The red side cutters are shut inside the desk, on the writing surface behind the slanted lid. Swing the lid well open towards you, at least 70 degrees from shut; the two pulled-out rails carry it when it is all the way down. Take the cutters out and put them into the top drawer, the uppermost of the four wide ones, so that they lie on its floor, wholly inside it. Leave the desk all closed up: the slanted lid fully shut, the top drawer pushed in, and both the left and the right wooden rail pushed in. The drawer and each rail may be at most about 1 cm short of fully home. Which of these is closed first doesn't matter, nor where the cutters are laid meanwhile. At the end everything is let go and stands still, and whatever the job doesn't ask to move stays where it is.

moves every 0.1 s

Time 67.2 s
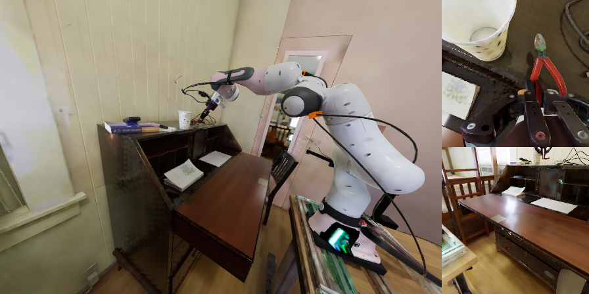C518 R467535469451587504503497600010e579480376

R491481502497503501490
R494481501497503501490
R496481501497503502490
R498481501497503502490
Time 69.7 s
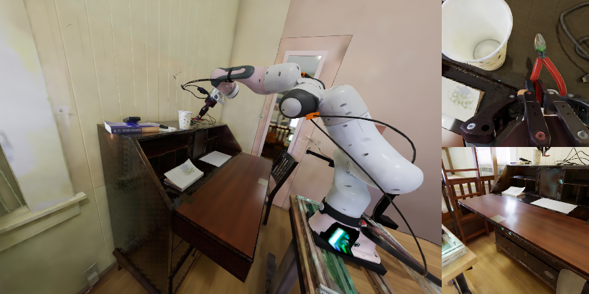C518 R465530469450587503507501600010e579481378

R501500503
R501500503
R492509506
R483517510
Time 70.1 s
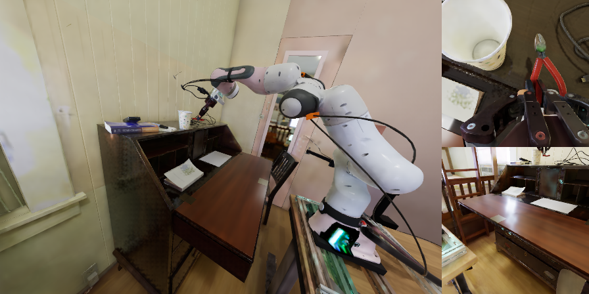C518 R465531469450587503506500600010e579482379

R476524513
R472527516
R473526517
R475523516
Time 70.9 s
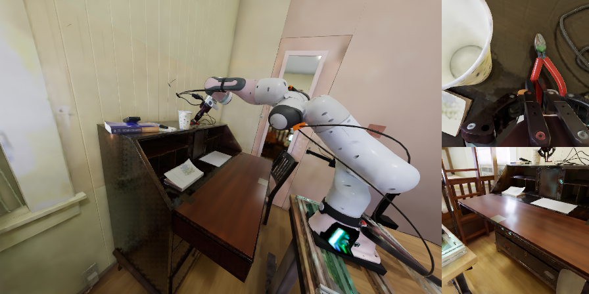C518 R458540474451587506505497600010e575494386

R487512503496501501490
R488513501496501501490
R490514500496501501490
R491514499496501501490
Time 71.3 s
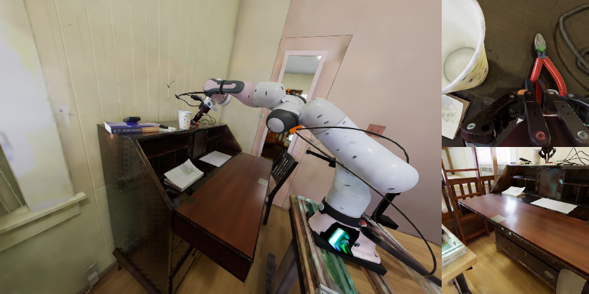C518 R456542475452587506505496600010e574497388

R492512499496501501490
R493509499496501502490
R493507499496501502490
R493505499496501502490
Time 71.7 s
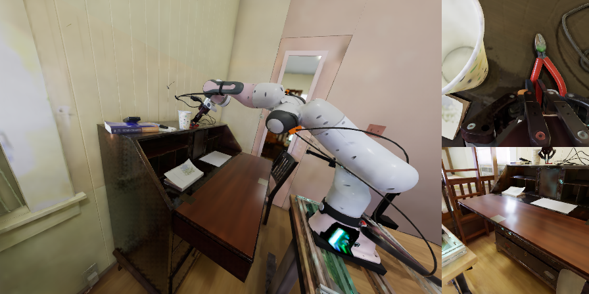C518 R456544475452587505505497600010e574498388

R494505500496501502490
R494505500496501502490
R494504500497501501490
R494501499
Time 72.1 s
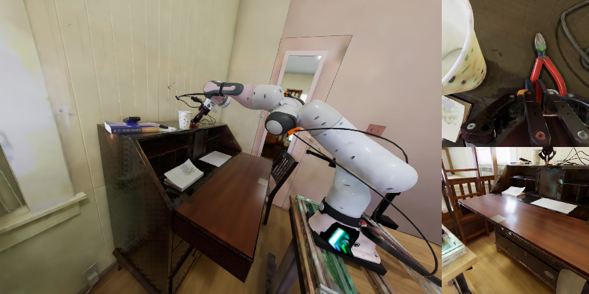C518 R456545475451587503507500600010e574500390

R495500498
R495500497
R496500497
R498500497
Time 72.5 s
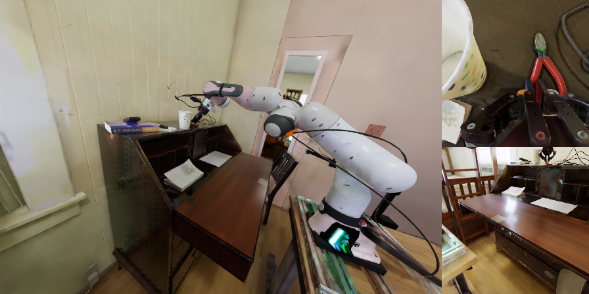C518 R454545475451587503507500600010e574502391

R499500498
hold
hold
hold
hold
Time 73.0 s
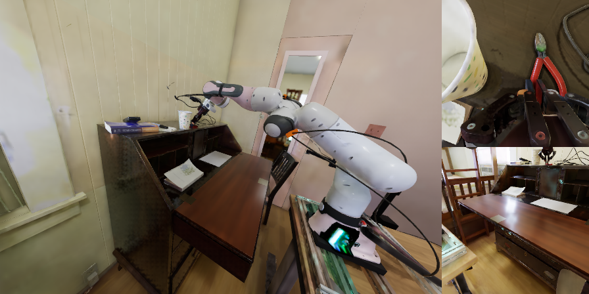C518 R454545475451587503507500600010e574503392

R501500499500500500514
R501500499500500500514
R501500499500500500514
R502500500500500500505
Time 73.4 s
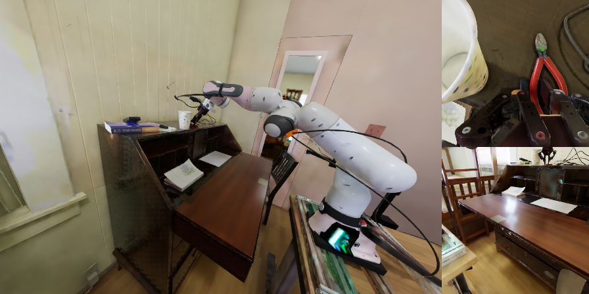C518 R454545475450587503507500600024e574503392

hold
hold
hold
hold
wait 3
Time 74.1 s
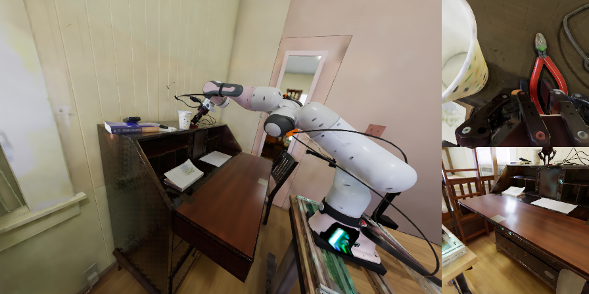C518 R454545475450587503507501600024e574502391

R506488500
R510476500
R520470500502496500500
R528465499504493501500
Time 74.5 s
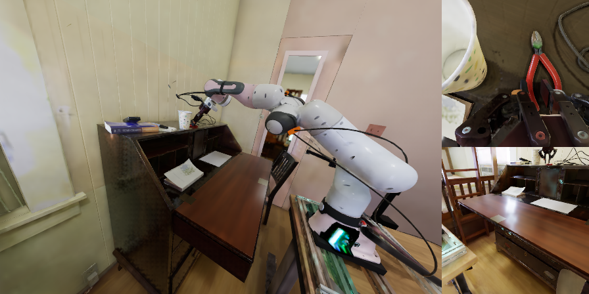C518 R457542476450587503506499600024e575498389

R539473498505489501500
R546481497506486501500
R547490496506486502500
R549495496507485502500
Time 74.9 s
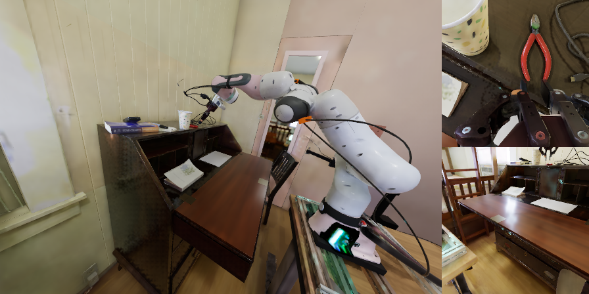C518 R469538477450586502493494600024e579485383

R549497497508484502500
R546496497508485502500
R546497499509485502500
R545497502510485501500
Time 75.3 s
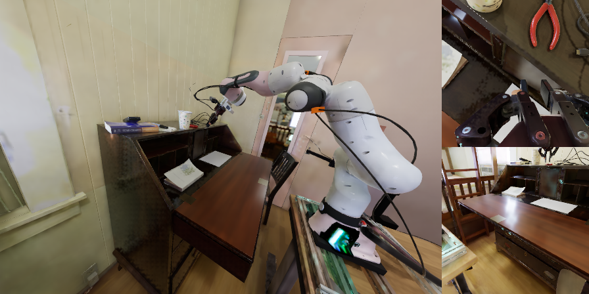C518 R484541477449586500478487597024e585475379

R543498504511485501500
R543500508512486501510
R542502510514486500510
R542503512514487500507
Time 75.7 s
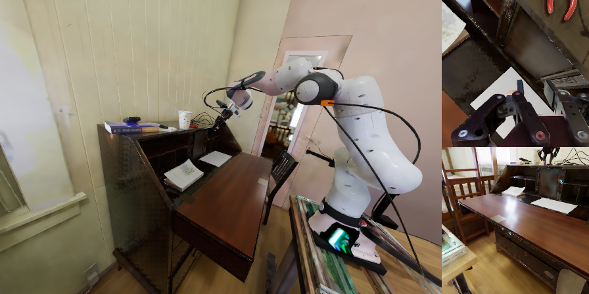C518 R497546479448586500464478591034e591469377

R541504514515487499507
R540505517516487499507
R540505519516487499506
R528499516513491499500
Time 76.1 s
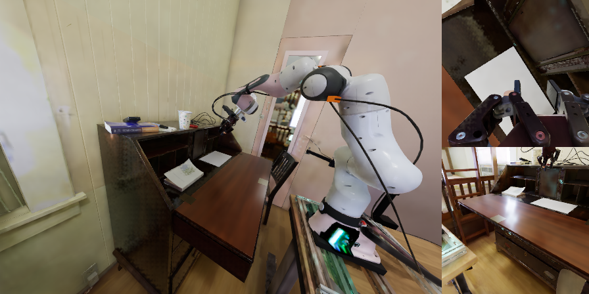C518 R510553482450586505453468582041e595465376

R527498518512491500507
R528499521514490500507
R533501525515489500506
R524496522512492501500
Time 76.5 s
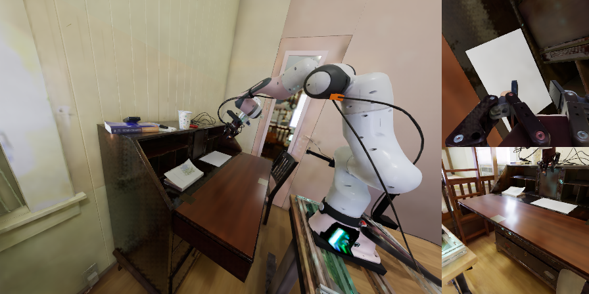C518 R520559485452587509444462573048e597463376

R524496522512492502508
R524497523513492502508
R528500525515490502507
R520496522512493502500
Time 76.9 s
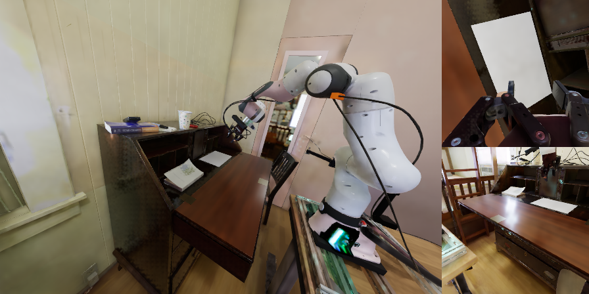C518 R530564488452587513437456564056e599463377

R522496522511493503507
R524495522512492503507
R529497523514492503507
R535499523514492504507
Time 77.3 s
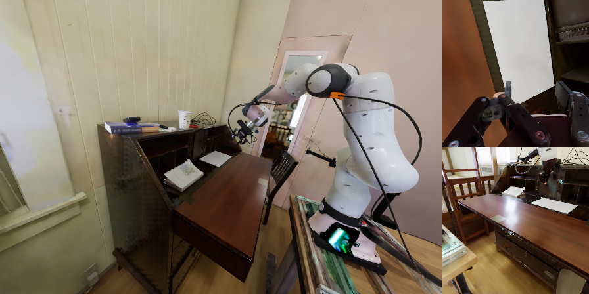C518 R540570490451586517432451554064e601462378

R537499521514492504507
R537498520513493504505
R537497519513494505500
R536496517512495505500
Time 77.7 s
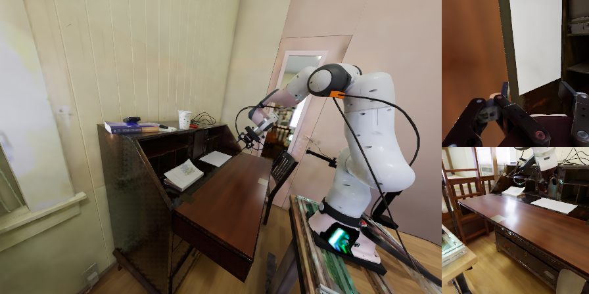C518 R553576491448583521430445545071e605461380

R536495517512495505500
R538494515512496506500e524493508
R538493514511497507500e525493508
R539493513510497507500
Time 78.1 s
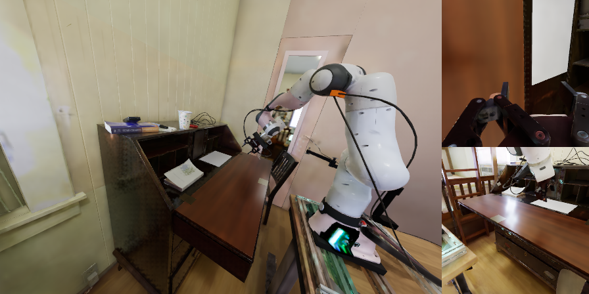C518 R566582491444579524430439538071e610460382

R540491512509498508500
R539490510509499509500
R539490509508499509500
R526486512507499507500
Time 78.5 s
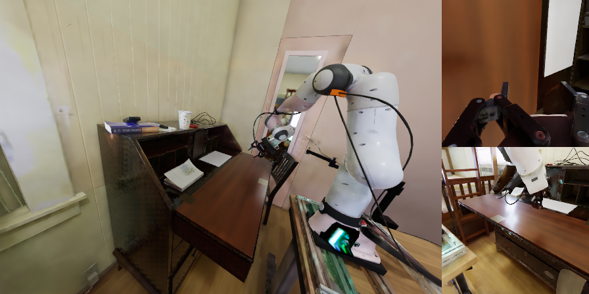C518 R580586488440575527433434534071e615459384

R527486512507499507500
R530487513507500508500
R537490511508500509500
R532488514507500507500
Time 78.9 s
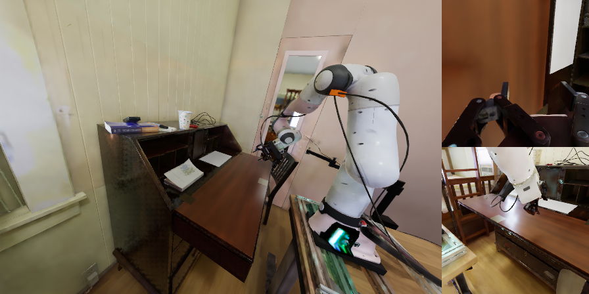C518 R589589484436571528436430532071e618458385

R535489512508501507500
R535490510508501508500
R539492507508501509500
R531490511507501507500
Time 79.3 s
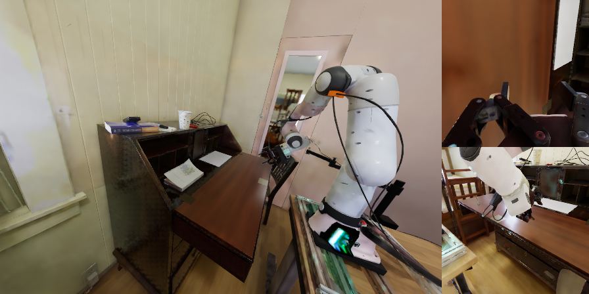C518 R597591481432567530441426531071e621458386

R533491509508501507500
R533493506508500507500
R536496502508500507500
R539499498508501507500
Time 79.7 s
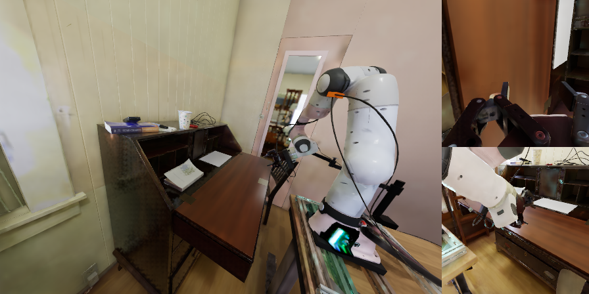C518 R607593474427560532447420528071e625458388

R540501495508501508500
R538502493508501508500
R538504491508501507500
R538506490508501507500
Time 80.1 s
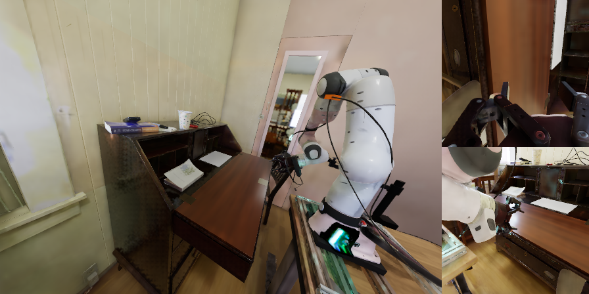C518 R615595464422552535454415525071e629459391

R535506492508501506500
R530512498507501505500
R524516505506500503500
R519518511505500502500
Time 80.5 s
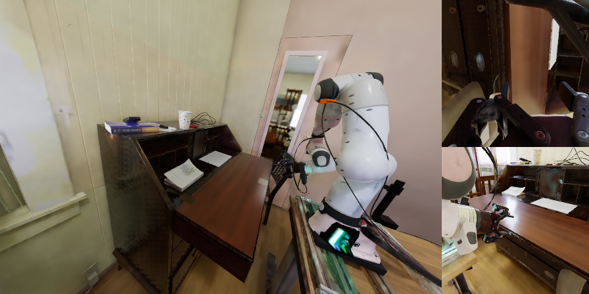C518 R621599457419545538460411522071e631462397

R513519518504499501500
R509517522503499500500
R508515526
R508512528503499499500
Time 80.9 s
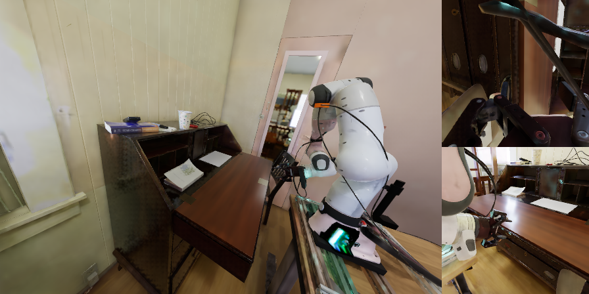C518 R620604455419545538461411521071e630467402

R508510528503500500500
R509509528503500500500
R509509527503500500500
R510508527504500500500
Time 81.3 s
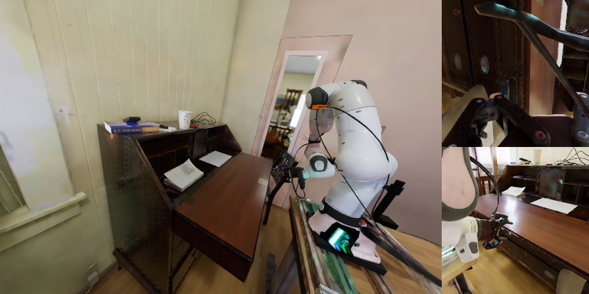C518 R619607456419545538460411522071e629469404

R511506527504500500500
R511503526504500500500
R511501526503500500500
R511500526503500500500
